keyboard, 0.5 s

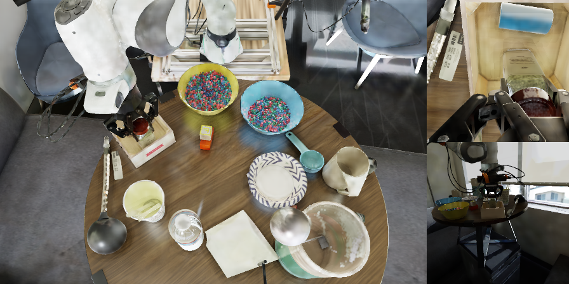R -187 644 352, 11 98 -14, 78 0 63, 44. Camera 719, 0 89 45, 100 0 0

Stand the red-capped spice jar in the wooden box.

> a2 f3 w3 z32
